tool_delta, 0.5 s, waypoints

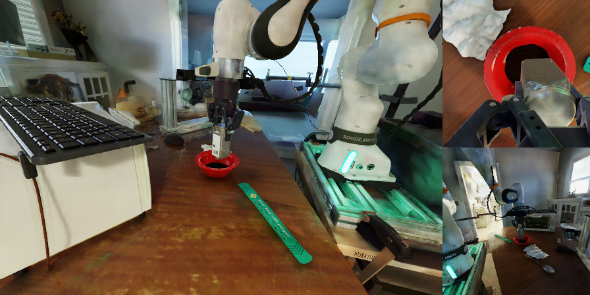R 15 191 529, 0 100 0, 67 0 -74, 47. Camera 322, 2 40 91, 100 -6 0

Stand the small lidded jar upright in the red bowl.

R491492528500500500484
